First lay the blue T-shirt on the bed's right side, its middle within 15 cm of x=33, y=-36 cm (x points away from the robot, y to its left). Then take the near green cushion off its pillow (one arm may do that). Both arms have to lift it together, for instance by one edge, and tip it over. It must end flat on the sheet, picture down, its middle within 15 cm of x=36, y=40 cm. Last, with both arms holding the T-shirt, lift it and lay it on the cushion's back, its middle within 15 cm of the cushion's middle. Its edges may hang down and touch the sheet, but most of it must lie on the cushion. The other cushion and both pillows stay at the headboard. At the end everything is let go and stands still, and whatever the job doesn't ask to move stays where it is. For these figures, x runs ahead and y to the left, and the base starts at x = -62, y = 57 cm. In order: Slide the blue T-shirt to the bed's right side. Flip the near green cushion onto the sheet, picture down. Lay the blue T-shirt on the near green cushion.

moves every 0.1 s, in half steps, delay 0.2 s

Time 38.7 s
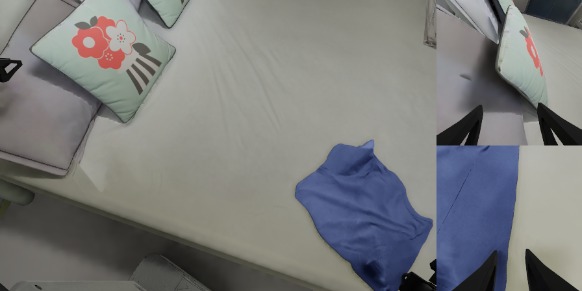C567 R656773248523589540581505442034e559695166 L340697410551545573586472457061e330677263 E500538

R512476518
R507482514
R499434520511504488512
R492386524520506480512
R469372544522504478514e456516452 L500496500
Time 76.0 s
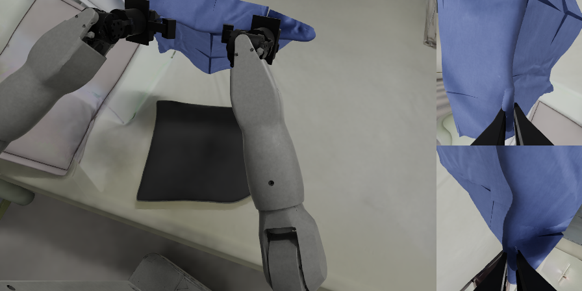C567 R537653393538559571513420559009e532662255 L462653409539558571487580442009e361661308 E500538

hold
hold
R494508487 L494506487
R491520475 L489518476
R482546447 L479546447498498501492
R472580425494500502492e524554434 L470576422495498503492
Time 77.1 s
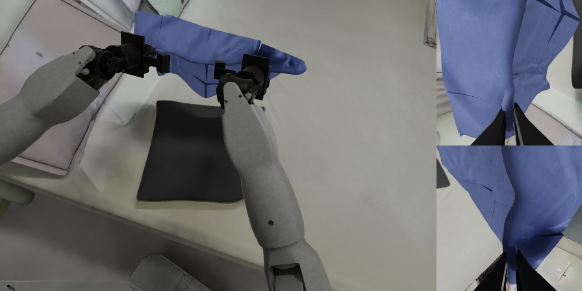C567 R531669372539557572511419558009e537677236 L457669391539561569485578439009e350666293 E500538

R469602396492498503492 L454626351496496501492e439536346
R468604394491498504492e476560391 L453630342e440536333
R469604391491498504492e467558388 L450634334497494499492e441532321
R469608391491498504492e466552383 L448640331497494499492e448528312
R464612392491498504492e469544381 L449646328497494499492e452522307
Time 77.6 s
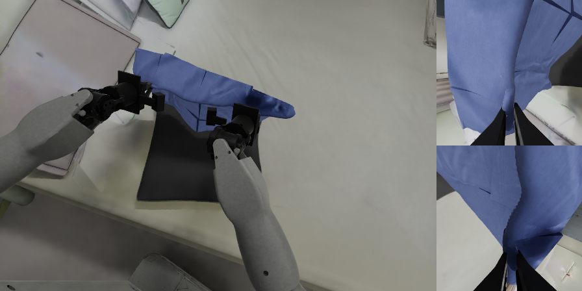C567 R526689350540559571511420559009e536690213 L453686372539563567484577438009e342671276 E500538

R467630392484498505492 L452658326493496500492e459520304
R471642397481498508492 L456668328490496499492e467516308
R471644409479498509492e459524402 L457674341488496501491e476512319
R476632420484498505492e452522412 L464670354491496501491e486508337
R479622432486500504492 L471662376490498499491e495506362
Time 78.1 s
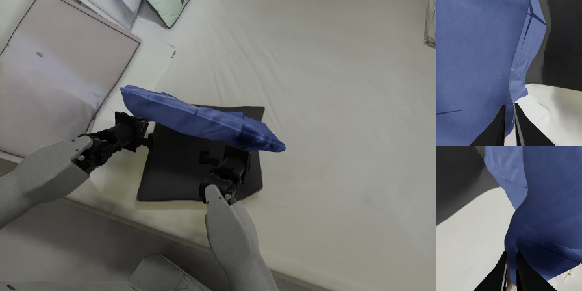C567 R520710331538560571511421561009e529698191 L447706352538563568485576437010e338676253 E500538

R485612441491502504492 L473652398489498502491e503504392
R489606447492500503492 L478634423488498503491
R497596452494502502492e459506448 L488608441489500502492
R501590454494502499492e455504453 L492592455494500502492
R495592453494502502492 L492588455494502502492
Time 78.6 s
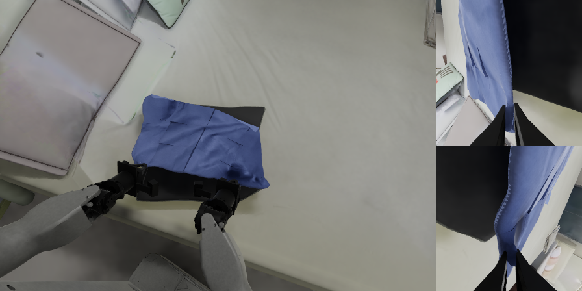C567 R516737317535566566512427567009e521702176 L442738332536566566487574434010e338678231 E500538

R487574458494502502492 L491572458492500503492
R494548473 L489554469492500503492
R500520488 L493524486
R502504496 L499508491
L496506493
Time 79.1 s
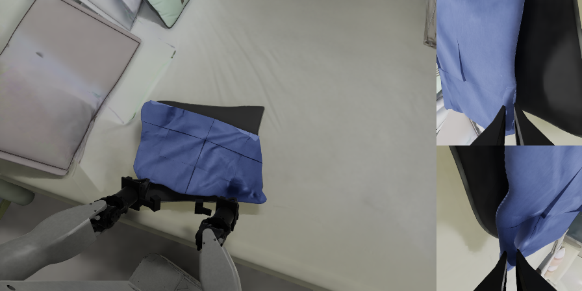C567 R515753310535568564512428569009e516702169 L442750326537566565486573433010e341680226 E500538

L496506493
L497506492
L496504493
R502496499 L497504495
R503496501 L498504494
R503496501 L497502495
R502496499 L496500498
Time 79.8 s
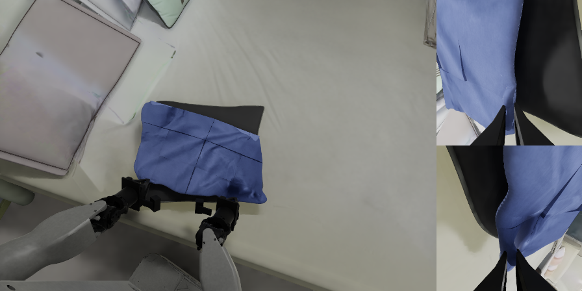C567 R515753310535568564512428569009e516702169 L442750326537566565486573433009e341680226 E500538

L498500497
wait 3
R503496501498500501520 L499500498500500500520
R500498500498500501520 L500498500500500500520
R497498499500498500516 L501496502500500500516
R488500500 L506488506
